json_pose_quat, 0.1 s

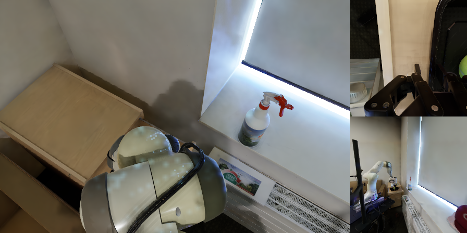R 527 29 -16, 13 15 -98, 64 74 20, 34. Camera 150 6 1024, 51 -8 -85, -15 -99 0
{"arm": {"position": [0.527, 0.029, -0.016], "rotation": [0.034, 0.348, 0.932, 0.095], "gripper": 0.034}}

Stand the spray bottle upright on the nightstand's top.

{"arm": {"position": [0.524, 0.017, 0.024], "rotation": [0.040, 0.351, 0.931, 0.090], "gripper": 0.046}}
